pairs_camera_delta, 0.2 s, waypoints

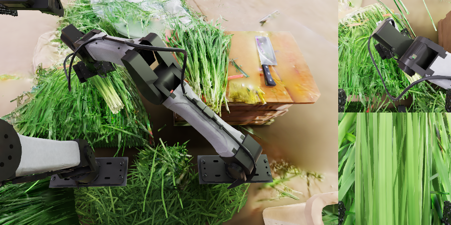R -294 -160 747, -29 10 95, 85 -43 30, 94. L -268 -207 368, -2 -4 100, 100 1 2, 94. Camera 859, 2 -44 -90

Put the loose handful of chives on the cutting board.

R: position x=+1 y=+5 z=+7 rotation rx=-0.5 ry=+0.1 rz=-1.1 grip=-5
